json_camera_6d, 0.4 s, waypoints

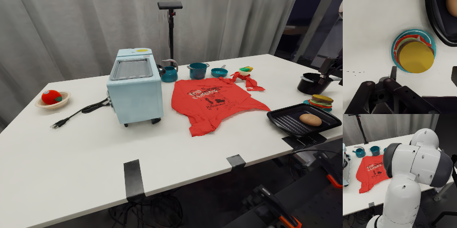R 678 -127 589, -3 84 54, -100 -7 5, 79. Camera 404, -3 -78 -62
{"arm": {"position": [0.678, -0.127, 0.589], "rotation": [-0.084, 0.538, -0.839, -0.996, -0.073, 0.052], "gripper": 0.079}}

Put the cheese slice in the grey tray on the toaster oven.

{"arm": {"position": [0.684, -0.124, 0.595], "rotation": [-0.090, 0.518, -0.851, -0.995, -0.080, 0.056], "gripper": 0.079}}
